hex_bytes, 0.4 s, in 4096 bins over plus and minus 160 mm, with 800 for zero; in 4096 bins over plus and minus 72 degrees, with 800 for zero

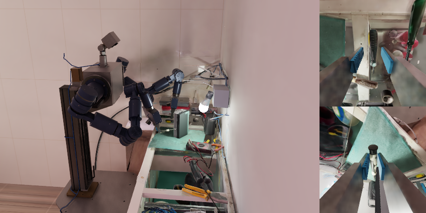R -8 748 1620, 33 94 11, -42 4 91, 15. L 89 788 1957, -17 99 -3, 9 5 99, 35. Camera 845, 0 34 94, 100 0 0

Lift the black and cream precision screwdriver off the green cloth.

8C49EB80A70D852801FFF8008008008078007F59E6
